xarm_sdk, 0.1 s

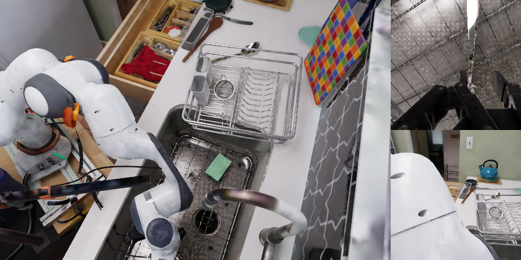R 120 -618 81, -4 -2 -100, 100 -5 -4, 38. Camera 149 -723 1135, 30 34 -89, 74 -67 0
arm.set_servo_cartesian([120.3, -617.8, 81.1, -178.0, 1.1, 86.9])
arm.set_gripper_position(361)

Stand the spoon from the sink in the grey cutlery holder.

arm.set_servo_cartesian([112.6, -633.4, 76.0, -175.2, 1.0, 88.0])
arm.set_gripper_position(365)
